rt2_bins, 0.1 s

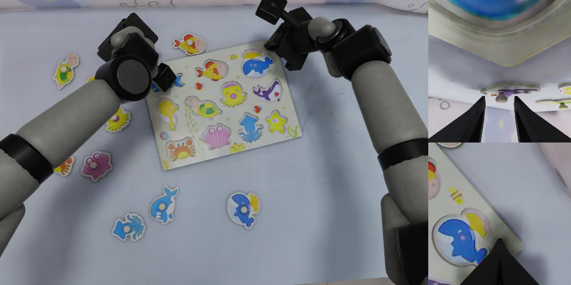R 579 -225 19, 26 44 -86, 87 -49 1, 0. L 585 97 21, 37 45 -81, -78 63 0, 33. Camera 292 -55 620, 14 -6 -99, -5 -100 6

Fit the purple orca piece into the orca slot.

0 128 128 128 128 128 128 255 127 128 127 128 128 128 165
